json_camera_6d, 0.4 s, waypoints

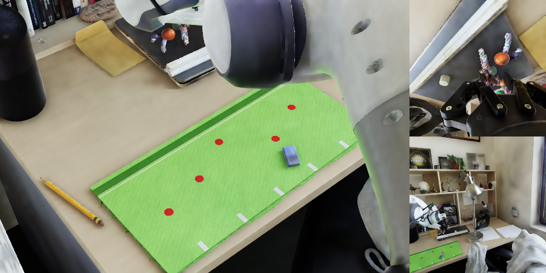R -56 -231 1124, 1 32 95, -100 -9 4, 48. Camera 701, -1 -70 -71
{"arm": {"position": [-0.056, -0.231, 1.124], "rotation": [-0.094, 0.942, -0.321, -0.996, -0.086, 0.038], "gripper": 0.048}}

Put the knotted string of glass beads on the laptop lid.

{"arm": {"position": [-0.052, -0.217, 1.139], "rotation": [-0.132, 0.935, -0.329, -0.991, -0.119, 0.059], "gripper": 0.008}}
